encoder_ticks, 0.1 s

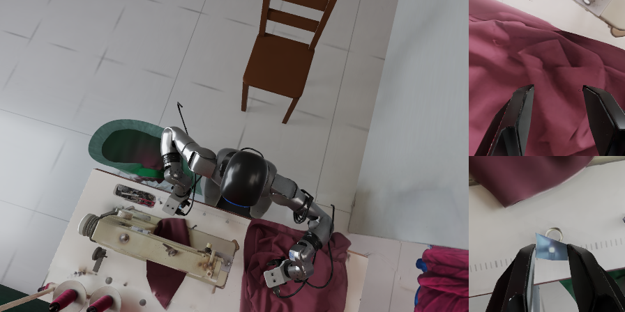R joints 22 -52 -10 -50 102 46 -61, 148 -216 34, 46 -8 -88, -18 -98 -1, 25. L joints -34 71 -3 -23 -12 71 -72, 269 193 113, 29 -43 -86, -82 -57 1, 40. Camera 146 16 1201, -22 -7 -97, -30 95 0
2303,1456,1931,1478,3210,2570,1358,25,1663,2853,2018,1788,1915,2850,1223,40

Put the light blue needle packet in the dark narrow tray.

2406,1366,1698,1647,3149,2680,1743,0,1663,2853,2018,1788,1915,2850,1223,40
